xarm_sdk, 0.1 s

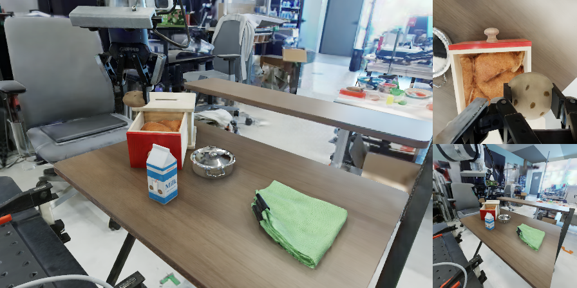R 561 206 151, 3 -1 -100, -65 76 -2, 44. Camera 251 -339 321, 66 63 -41, 71 -71 4
arm.set_servo_cartesian([561.5, 206.3, 150.6, -178.6, 0.7, -139.4])
arm.set_gripper_position(423)

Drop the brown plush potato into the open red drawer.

arm.set_servo_cartesian([577.3, 196.5, 145.4, -180.0, -0.3, -137.0])
arm.set_gripper_position(38)
